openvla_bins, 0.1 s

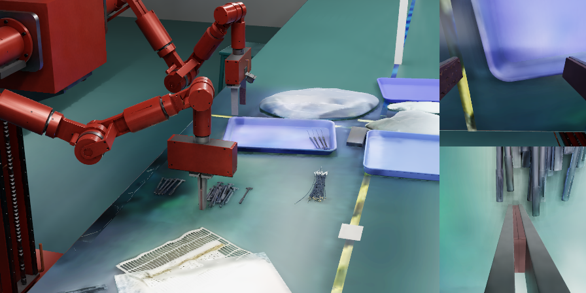R -42 142 1786, 0 92 39, 95 12 -28, 0. L 61 -129 2280, 2 93 38, -27 37 -89, 94. Camera 831, 0 -92 -39

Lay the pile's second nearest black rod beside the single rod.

129 128 130 128 128 128 0 128 128 128 128 128 128 255
